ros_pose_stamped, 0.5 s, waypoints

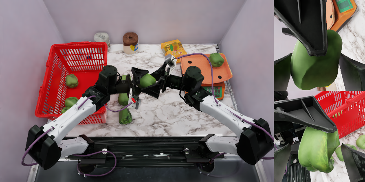R 251 0 311, 27 96 3, 89 -24 -39, 103. L 261 8 301, 17 -96 -22, -37 14 -92, 87. Camera -159 45 959, 49 0 -87, 0 -100 0
right_pose: {position: {x: 0.2512, y: -0.0002, z: 0.3114}, orientation: {x: -0.628, y: -0.302, z: -0.476, w: 0.536}}
right_gripper: {position: 0.1033}
left_pose: {position: {x: 0.2613, y: 0.0079, z: 0.3010}, orientation: {x: 0.201, y: -0.753, z: 0.624, w: 0.051}}
left_gripper: {position: 0.0867}

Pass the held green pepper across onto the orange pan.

right_pose: {position: {x: 0.2556, y: 0.0148, z: 0.3000}, orientation: {x: -0.624, y: -0.304, z: -0.492, w: 0.526}}
right_gripper: {position: 0.1040}
left_gripper: {position: 0.0462}
